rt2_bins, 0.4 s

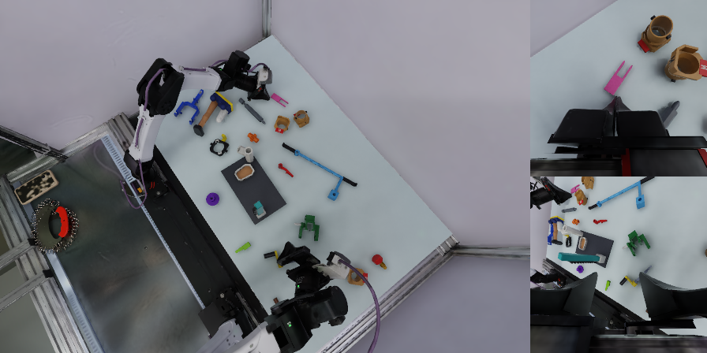R 283 -246 193, 61 52 -60, 30 -85 -43, 85. L 572 310 19, 68 -55 -48, -64 -77 -1, 0. Camera 217 -169 955, 15 21 -97, 81 -59 0

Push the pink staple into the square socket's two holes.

0 128 128 128 128 128 128 0 134 125 134 127 130 121 132
